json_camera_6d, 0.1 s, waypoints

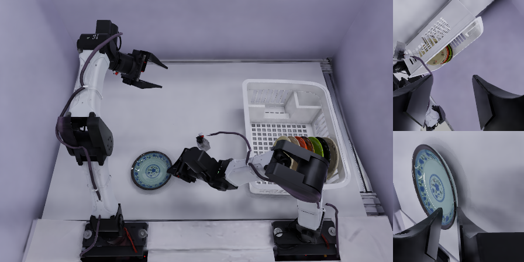R -84 141 987, -62 -12 78, 67 44 60, 22. L -118 -175 888, 68 14 72, 31 -94 -12, 55. Camera 968, 0 -50 -87
{"right": {"position": [-0.084, 0.141, 0.987], "rotation": [0.416, -0.889, 0.193, 0.669, 0.442, 0.597], "gripper": 0.022}, "left": {"position": [-0.118, -0.175, 0.888], "rotation": [-0.661, -0.301, 0.687, 0.310, -0.944, -0.116], "gripper": 0.055}}

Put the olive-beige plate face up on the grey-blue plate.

{"right": {"position": [-0.015, 0.098, 0.909], "rotation": [0.346, -0.934, 0.087, 0.837, 0.350, 0.422], "gripper": 0.022}, "left": {"position": [-0.118, -0.175, 0.888], "rotation": [-0.663, -0.303, 0.685, 0.311, -0.943, -0.116], "gripper": 0.055}}
